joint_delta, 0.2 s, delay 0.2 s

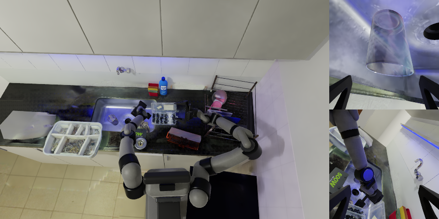R joints 34 133 42 -126 66 -55 -17, 415 -63 313, 17 98 -3, 77 -12 63, 88. L joints -56 10 -79 -38 -47 16 -44, 623 233 -18, 48 42 -77, -78 60 -17, 87. Camera -92 -3 1282, 47 0 -88, -4 -100 -2

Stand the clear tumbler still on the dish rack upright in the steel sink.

R500500500500500500500502 L396594430341582534450501
